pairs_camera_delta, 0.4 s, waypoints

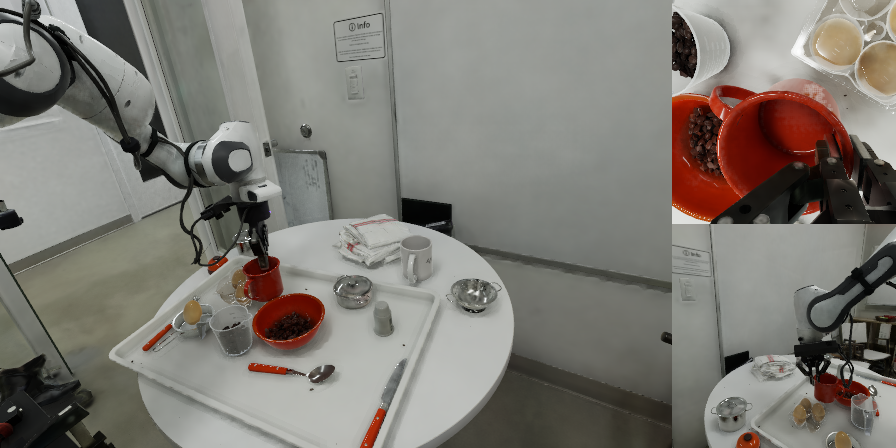R -179 97 931, 14 95 27, -2 -27 96, 9. Camera 585, -13 -89 -43

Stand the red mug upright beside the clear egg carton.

position x=+8 y=+24 z=+18 rotation rx=+1.3 ry=+1.4 rz=+0.7 grip=-9
